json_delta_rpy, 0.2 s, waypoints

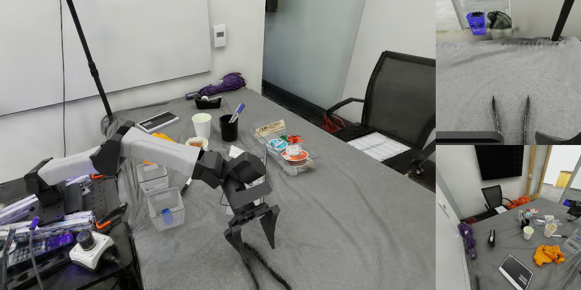R 474 -455 67, -1 -88 -48, -100 3 -3, 73. Camera 260 -734 623, 34 75 -56, 90 -44 -6

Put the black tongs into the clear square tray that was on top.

{"arm": {"position": {"x": -5.1, "y": -3.7, "z": -45.4}, "rotation": {"roll": 2.2, "pitch": 2.5, "yaw": 1.6}, "grip": 1.00}}
